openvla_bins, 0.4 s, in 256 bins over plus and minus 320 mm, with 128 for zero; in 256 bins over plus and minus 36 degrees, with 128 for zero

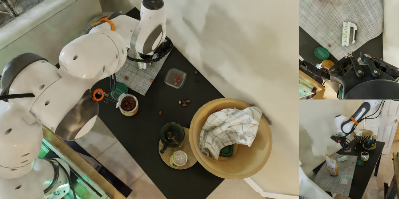R 22 -178 1107, 2 37 93, 94 -33 10, 30. Camera 1104, 0 -30 -95

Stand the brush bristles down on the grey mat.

124 124 132 131 126 129 84
